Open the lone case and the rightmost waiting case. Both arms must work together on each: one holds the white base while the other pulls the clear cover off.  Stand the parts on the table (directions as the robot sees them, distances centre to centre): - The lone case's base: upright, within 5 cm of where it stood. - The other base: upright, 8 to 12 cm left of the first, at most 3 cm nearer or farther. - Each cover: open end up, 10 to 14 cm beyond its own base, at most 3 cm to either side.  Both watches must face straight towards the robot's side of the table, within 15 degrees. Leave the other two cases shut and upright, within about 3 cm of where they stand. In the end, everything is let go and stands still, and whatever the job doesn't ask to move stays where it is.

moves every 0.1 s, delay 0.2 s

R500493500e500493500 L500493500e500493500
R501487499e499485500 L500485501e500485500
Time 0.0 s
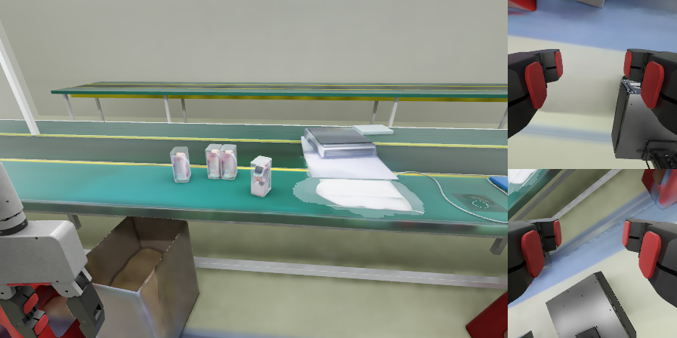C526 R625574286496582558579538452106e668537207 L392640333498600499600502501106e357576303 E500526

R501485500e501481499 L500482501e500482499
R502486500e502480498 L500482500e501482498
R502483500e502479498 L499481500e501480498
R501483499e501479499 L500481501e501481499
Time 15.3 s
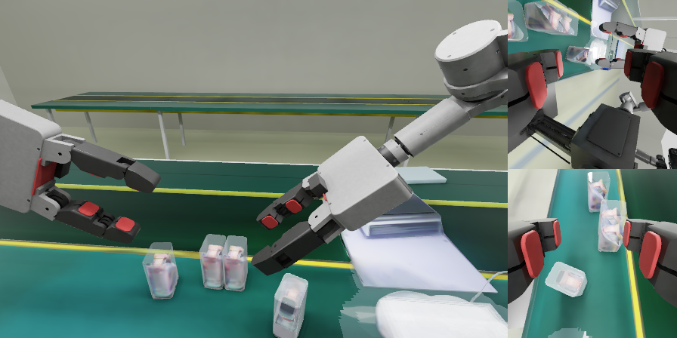C526 R502589352429570507509500600106e598492281 L440565349588547500547412502106e350562303 E500526

B520504500
B520504500
B520504500
B520504500
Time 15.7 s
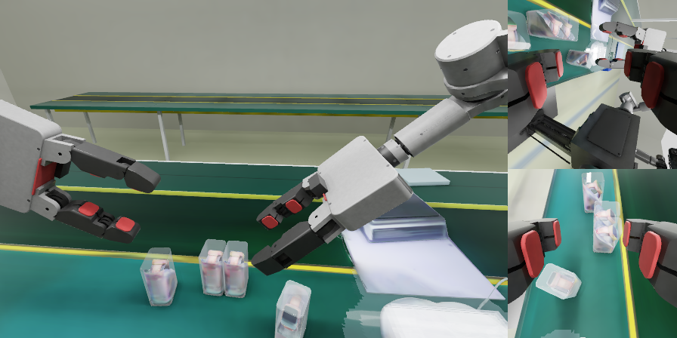C526 R510595353429570507510500600106e606498282 L448572350588547500547412502106e358569305 E500526

B520505500
B520505500
B520505500
B520504500
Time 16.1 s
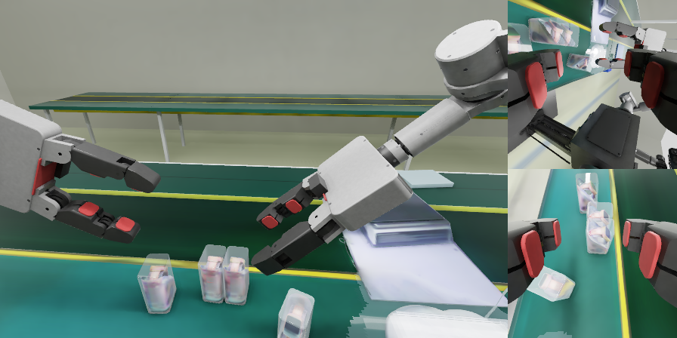C527 R503597351429570507510500600106e599500279 L441573348588547500547412501106e350570303 E500526

B519504500
B514503500
B510503500
B505502500
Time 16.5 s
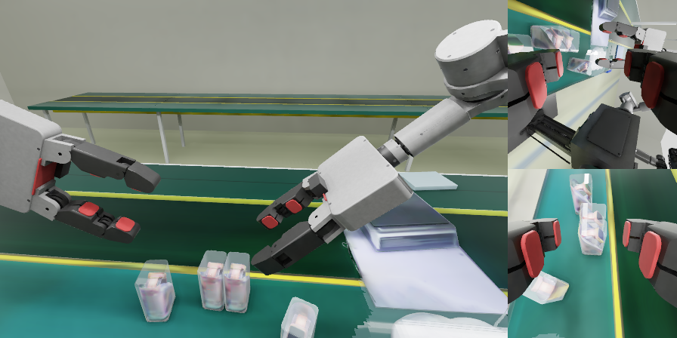C527 R506593352429570507509500600106e602496281 L444569349588547500547412502106e354566303 E500526

hold
hold
hold
E500579
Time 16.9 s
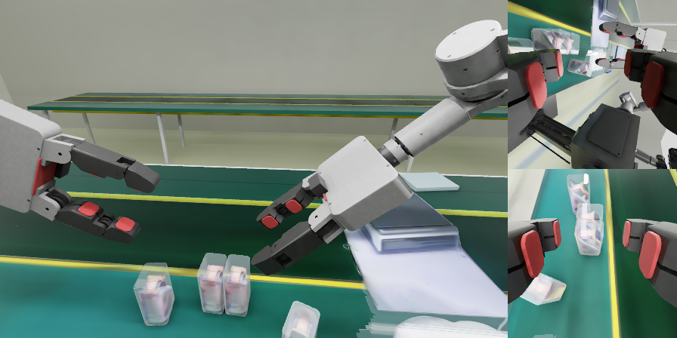C526 R505593352429570507509500600106e601495281 L442569349588547500547412502106e353566303 E500528

E500579
E500535
hold
hold
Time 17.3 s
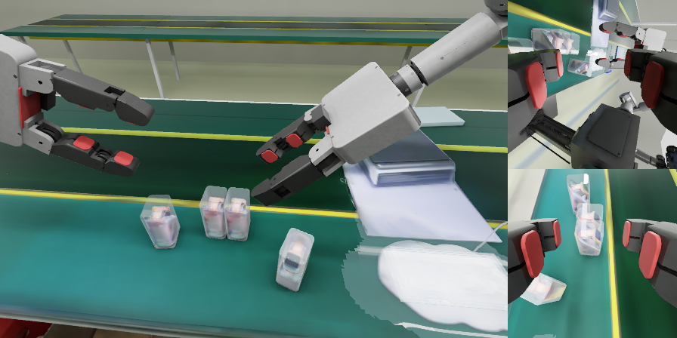C541 R507590349429570508510500599106e602492277 L445566347588547499547412501106e354563301 E500541

hold
R500504500
R500508500
R499517500
R498525499
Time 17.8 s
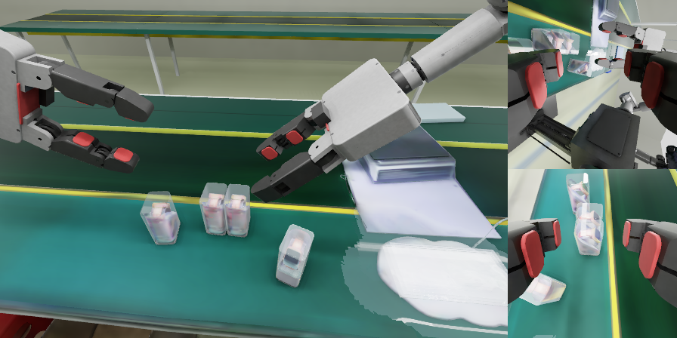C542 R504591347429570507510500600106e600493276 L442567344588547500547412502106e352564298 E500542

R498529499500500499500
R498531499
R499524499
R499518499e507505507
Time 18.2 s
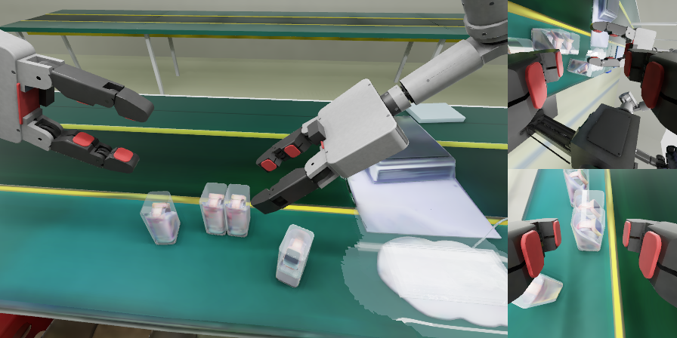C542 R504602347430571507510500600106e600495279 L442567344588547500547412502106e352564298 E500542

R500510500e507503504
R501503501
hold
hold
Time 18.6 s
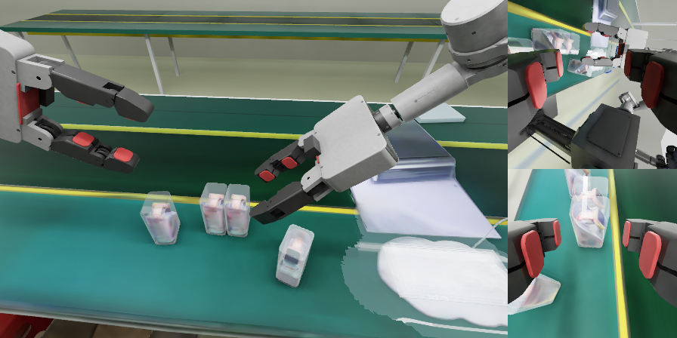C542 R503608347430571507509500600106e601497282 L442567344588547500547412502106e352564298 E500542

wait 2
R496504500
R492508500
R483517500
R476524500501500500500
R473527500
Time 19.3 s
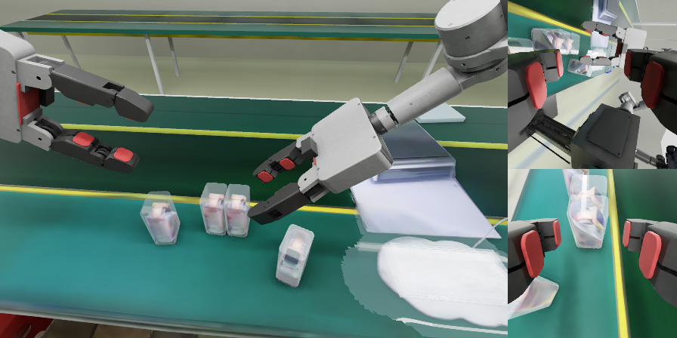C542 R501611348430571508510499599106e600498284 L442567344588547500547412502106e352564298 E500542

R474527502
R482519502500500500460e494512512
R488512501500500500460e499509509
R493505500500500500460
